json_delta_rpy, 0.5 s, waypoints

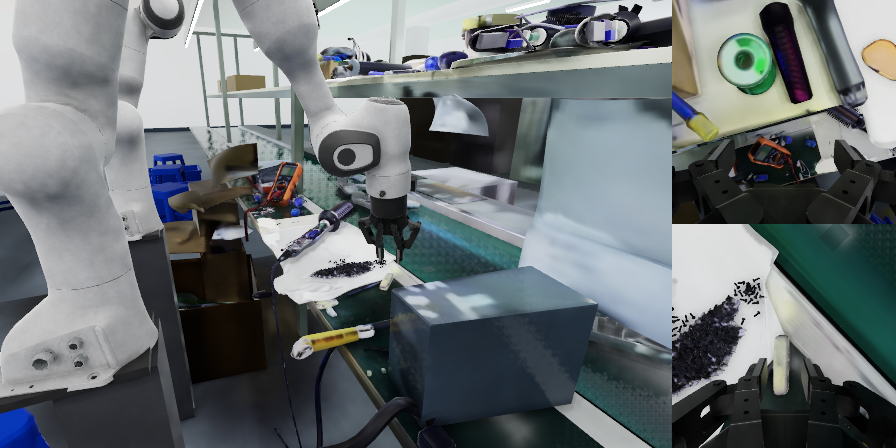R 548 -298 73, 16 11 -98, 70 -71 3, 31. L 629 350 616, 23 -6 -97, -27 -96 0, 85. Camera 147 -904 399, 38 86 -34, 91 -41 0

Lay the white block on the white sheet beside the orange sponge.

{"right": {"position": {"x": 7.5, "y": 6.6, "z": -49.8}, "rotation": {"roll": 1.2, "pitch": 1.0, "yaw": -0.3}}, "left": {"position": {"x": -0.2, "y": -0.1, "z": 0.0}, "rotation": {"roll": 0.0, "pitch": 0.0, "yaw": 0.1}}}
